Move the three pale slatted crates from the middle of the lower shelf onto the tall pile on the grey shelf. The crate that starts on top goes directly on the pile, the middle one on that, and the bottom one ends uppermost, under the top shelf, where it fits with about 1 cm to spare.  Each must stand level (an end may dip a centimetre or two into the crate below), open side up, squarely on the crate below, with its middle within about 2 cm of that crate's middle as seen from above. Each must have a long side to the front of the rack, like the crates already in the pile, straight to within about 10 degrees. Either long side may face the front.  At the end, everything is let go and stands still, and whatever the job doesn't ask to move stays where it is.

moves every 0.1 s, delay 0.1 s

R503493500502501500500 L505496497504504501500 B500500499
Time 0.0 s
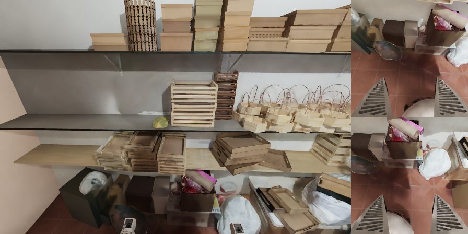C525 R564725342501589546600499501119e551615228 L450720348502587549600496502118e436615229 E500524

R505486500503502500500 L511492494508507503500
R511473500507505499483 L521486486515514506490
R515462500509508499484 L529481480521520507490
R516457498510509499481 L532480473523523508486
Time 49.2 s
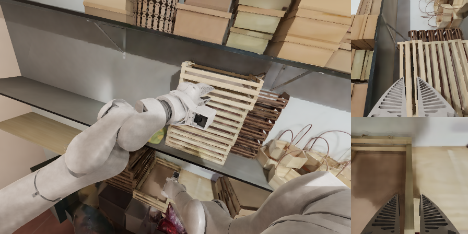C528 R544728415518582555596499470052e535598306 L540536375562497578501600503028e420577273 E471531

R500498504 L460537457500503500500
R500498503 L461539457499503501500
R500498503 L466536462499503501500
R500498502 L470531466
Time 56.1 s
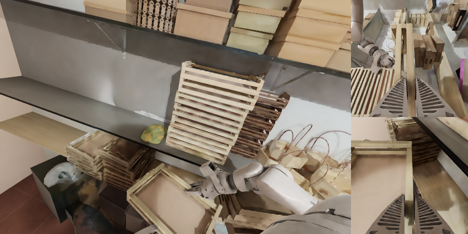C528 R550656366453581535558499581023e619580261 L518658323584497554503600501020e414596229 E471531

L501499501500499500480
L500498501500500500481
L500498501
L500498501
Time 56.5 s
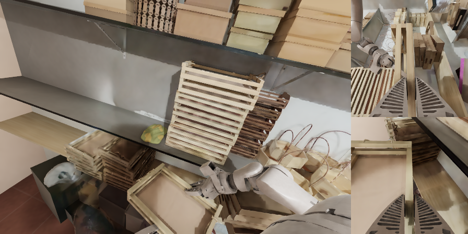C528 R550656367453581535558499581023e619580261 L518658323584497555503600501020e415597229 E471531

L500498500
L500498500
L500498500
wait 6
R499499499500500500514
R500499499500500500511
R500500499500500500510
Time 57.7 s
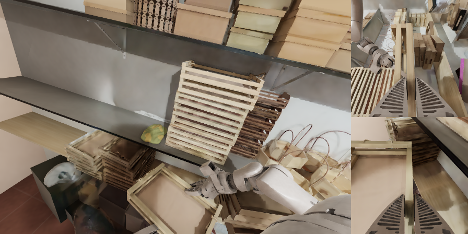C528 R549656366453581535558499581027e619580261 L518658323584497554503600500020e415597229 E471531

R502501500
R502500501
R502500501
R503499500500501500516
R503498499500501500516
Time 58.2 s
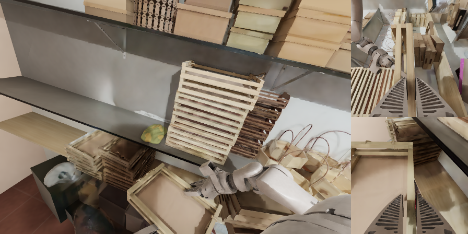C528 R549656366452581535558499581036e619579261 L518658323584497554503600500020e415597229 E471531

R510486495500500500509
R516475490
R523467481
R527461476
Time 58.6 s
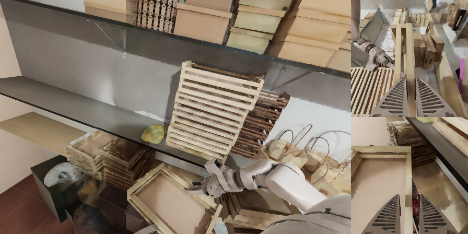C528 R554647364452580535558499581048e621576257 L518658323584497554503600500020e415597229 E471531

R535470474500504500500 L493499502
R541480474501507501500 L486499504501499500490
R547490476502510503500 L473501507501499502490
R553497478503513503500 L466502508
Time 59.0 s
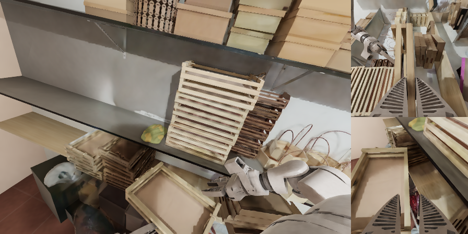C528 R568635355453579539563499578048e621569242 L515657324584496555503600501020e413596230 E471531

R555500479503513503500 L466492508501498502490
R554500480503513503500 L470483507501497502490
R541500485502510502500 L480463503500497501490
R527500490501506501500 L488451498499497501490
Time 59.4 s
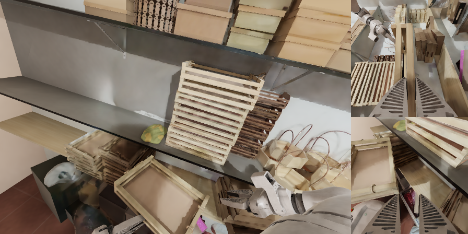C528 R585634348456575549574499567048e613566224 L504653327582497557502600503020e408592228 E471531

R513500496 L494442495500497500490
R506500500 L496443495499497501490
R503499501 L502441500499496501490
R503499501 L508441502500496501490
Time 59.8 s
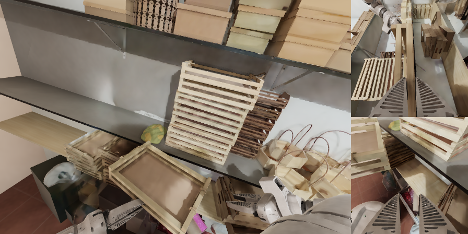C528 R591635346457574552577500563048e611565220 L501626328579498561501600503020e398581216 E471531

R502499501 L514441504500496500490
R502499501 L517441506500496500490
R502500501 L519440507500496500490
L518439508500496501490
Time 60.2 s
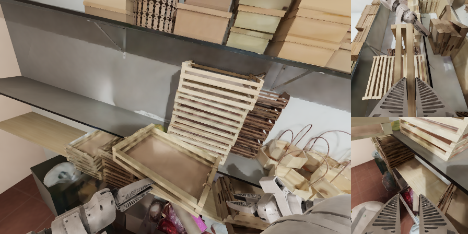C528 R591635346458574552577500563048e611565220 L507601331575498566501600503020e395574210 E471531

L518438509500496500490e503504499
L518437509500496500490e507512504
L520437509500496499490
L520435509501496499490
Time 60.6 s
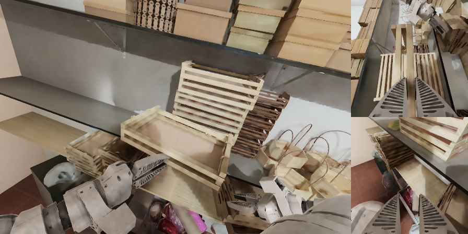C528 R592635346458574552577500563048e611565220 L514577335572499570500600501020e396576212 E471531

L518432511502496499490
L518430511502496499490
L518428511502496499490
L517426511502496499490
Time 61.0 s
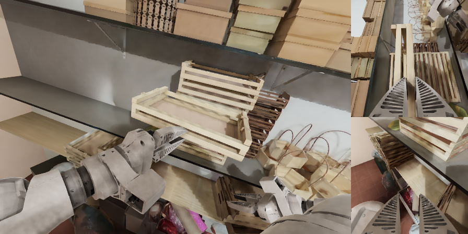C528 R592635346458574552577500563048e611565220 L522554339568500574499600500020e403586227 E471531

L520430508503496499490
L523434506503496499490e550499584
L527444503502496499490e553490577
L529453502502496499490
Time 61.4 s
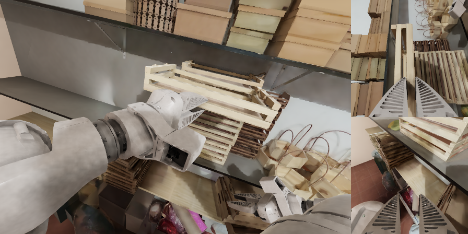C528 R592635346458574552577500563048e611565220 L531531342563500578499600501020e419589257 E471531

L523465504502497499490
L515472507502498499490
L508482510e508478524
L504487511e499478519
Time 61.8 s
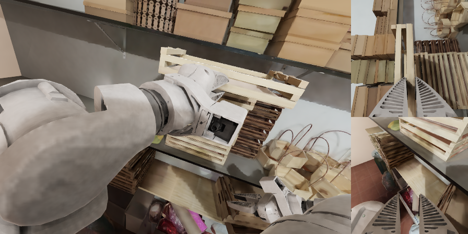C528 R592635346458574552577500563048e611565220 L539519343561498579500600502019e433584274 E471531

L501491512
L501491511
L500493508
L500496505e493484509
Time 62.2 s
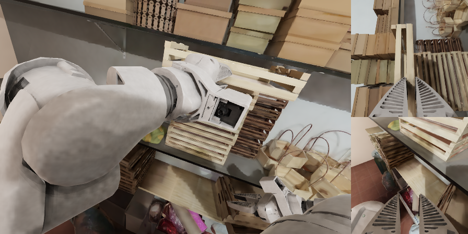C528 R592635346458574552577500563048e611565220 L540515347561498579500600503019e432577280 E471531

L499498504e492486507
L497499504
L497499503
L498500503
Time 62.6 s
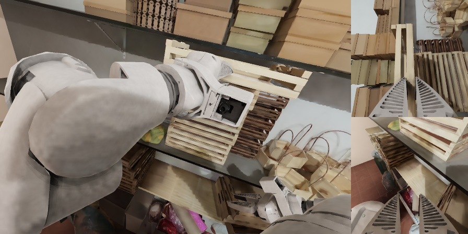C528 R592635346458574552577500563048e611565220 L541514348561498579500600503019e431574282 E471531

L498500502
L498500502
L499500501
L499500501
hold
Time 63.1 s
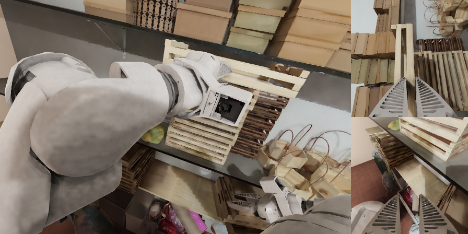C528 R592635346458574552577500563048e611565220 L540514348560498580500600503019e431574282 E471531

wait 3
L501499500
L502499501500500499490
L503499502
L503500503501500498490e495492503
L503500504e492489504
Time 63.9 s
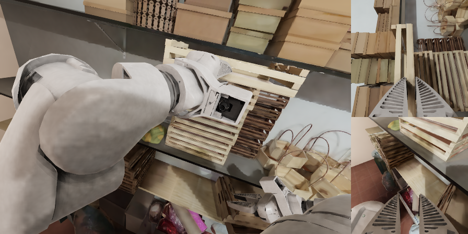C528 R592635346458574552577500563048e611565220 L541514349560497580501600503019e431574282 E471531

L501500506
L502500506
L502501507
L503500507e496489505
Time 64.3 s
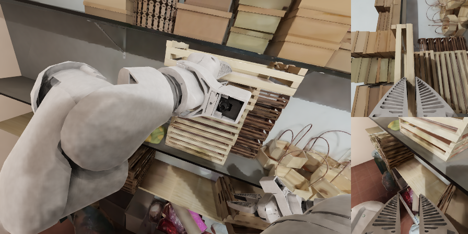C528 R592635346458574552577500563048e611565220 L542514352560496580502600504019e429571283 E471531

L503499506e495487506
L502500507
L502500507
L503501506
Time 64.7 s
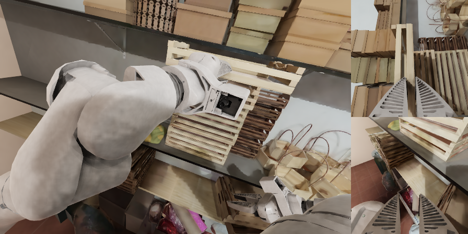C528 R592635346458574552577500563048e611565220 L542514355560496580502600504019e427568284 E471531

L503499505e498491504
L503499502e497489504
hold
hold
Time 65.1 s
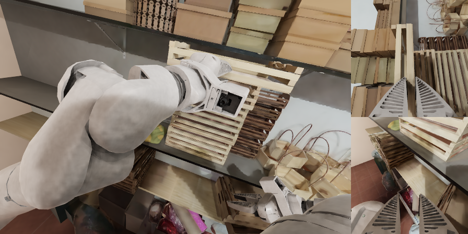C528 R592635346458574552577500563048e611565220 L543514356560496580502600504019e426566285 E471531

hold
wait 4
L501500504
L502501507
L504501511
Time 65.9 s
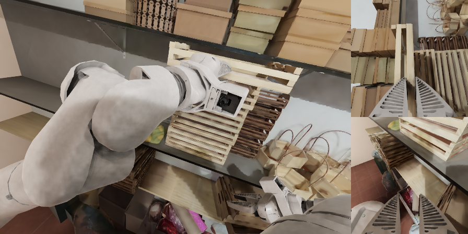C528 R592635346458574552577500563048e611565220 L543514358560496580502600503019e426565285 E471531

L506500514
L507499521
L509499526
L511499530
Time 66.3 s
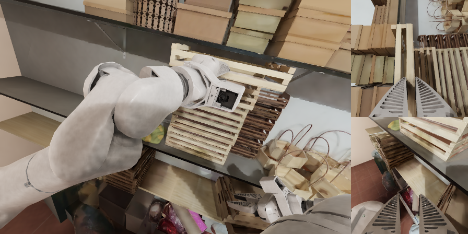C528 R592635346458574552577500563048e611565220 L545515364560496580502600503019e427565286 E471531

L512498532
L512498533
L512498533
L512498532
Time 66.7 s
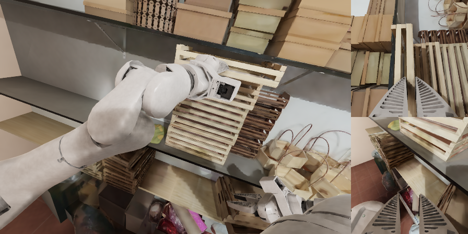C528 R592635346458574552577500563048e611565220 L549515379560496580502600503019e431562289 E471531

L513498532
L513498533
L513498533
L512498530
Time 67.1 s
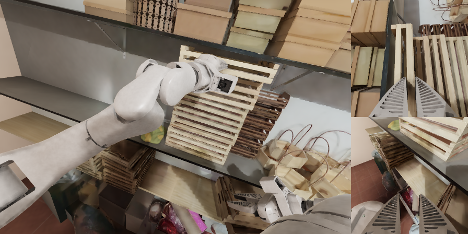C528 R592635346458574552577500563048e611565220 L553515393559496580502600503019e435558292 E471531

L512497527
L510497521
L509497517e506482506
L508497512e503483505
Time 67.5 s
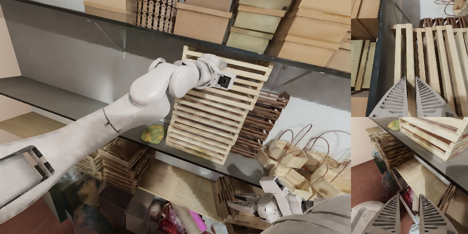C528 R592635346458574552577500563048e611565220 L557515404560496580502600503019e440553295 E471531

L505497510
L503498504
L504499499
L504498497
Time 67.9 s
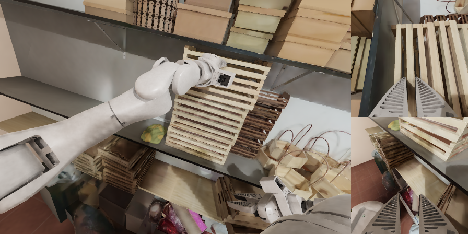C528 R592635346458574552577500563048e611565220 L558515408559496580502600503019e441549296 E471531

L503498497
L503499498
L503499498
L502499498
L501499499
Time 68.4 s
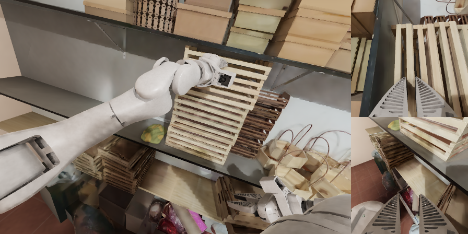C528 R592635346458574552577500563048e611565220 L558515408560496580502600504019e441549296 E471531

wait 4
L500501500
L500504501500499501490
L500505501
L499505502
L499505502e497494501
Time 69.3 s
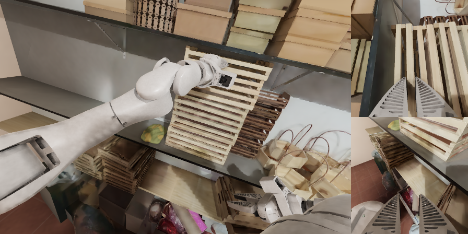C528 R592635346458574552577500563048e611565220 L559515408560496580501600504019e441549296 E471531

L499504501e497494501
L497503501
L498504501
L499504501
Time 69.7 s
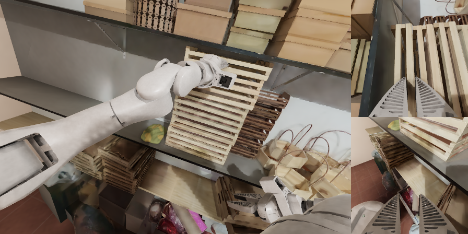C528 R592635346458574552577500563048e611565220 L559515408560496580501600504019e440547296 E471531

L499504501
L499503501
L499503501
L499503501
L499503501
L499502500499500501509
L500502500
L500502501
L500502501
L500502500
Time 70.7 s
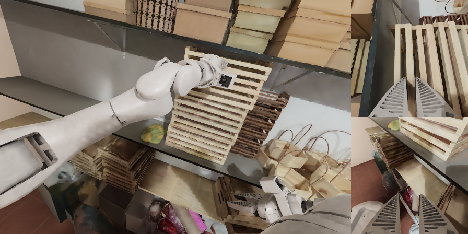C528 R592635346458574552577499563048e611565220 L559515408559496580501600504020e440547296 E471531

L500502500500500500514
L500502500500500500507
L500500499
L500500499
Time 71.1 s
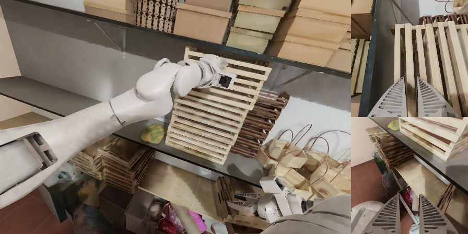C528 R592635346458574552577499563048e611565220 L558516408559496580500600504027e440547296 E471531

L497500492
L494500486e488500497
L487498472e479505494
L480496462
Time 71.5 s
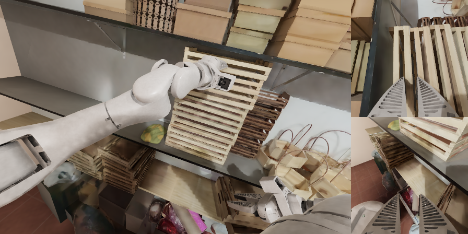C528 R592635346458574552577499563048e611565220 L557517404559497580500600503027e437548295 E471531

L476497452
L474499447
L475506450500500499512
L477512455500500499512
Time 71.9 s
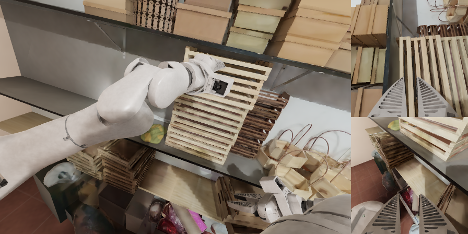C528 R592635346458574552577499563048e611565220 L548517385559497580500600504029e426554290 E471531

L480522462500500500527
L483529467500500500521
L486528474500500499523
L488522478500500499515
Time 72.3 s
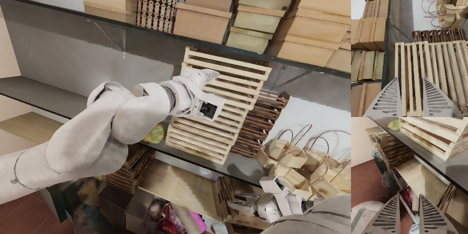C528 R592635346458574552577499563048e611565220 L541526370560497580500600503058e417562282 E471531

L493511487500500499509
L497503495
L499498498
L500497498
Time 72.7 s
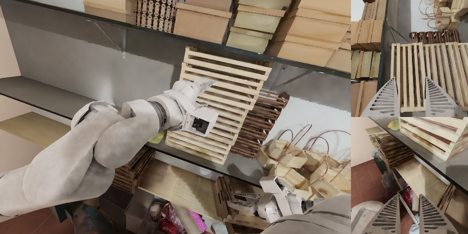C528 R592635346458574552577499563048e611565220 L538532366559498580500600502069e414566277 E471531

L501496498
L501495498
L501495498
L500496499
L500497499
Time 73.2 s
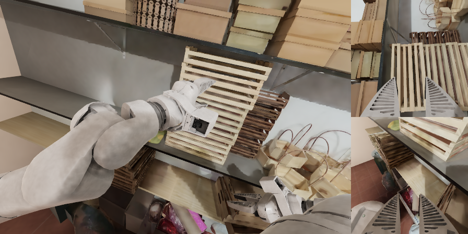C528 R592635346458574552577499563048e611565220 L538531365559497580501600503069e414566277 E471531

hold
hold
hold
hold
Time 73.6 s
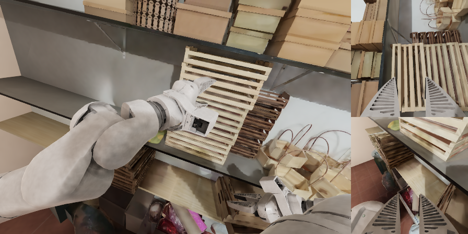C528 R592635346458574552577499563048e611565220 L538531365559497580501600503069e414566277 E471531

hold
hold
hold
hold
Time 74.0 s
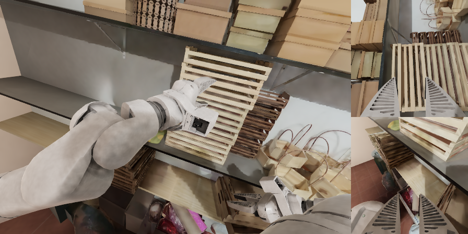C528 R592635346458574552577499563048e611565220 L538531365559497580501600503069e414566277 E471531

hold
hold
hold
hold
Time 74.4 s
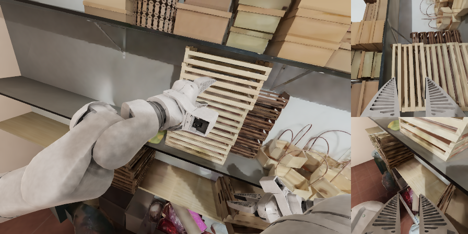C528 R592635346458574552577499563048e611565220 L538531365559497580501600503069e414566277 E471531

hold
hold
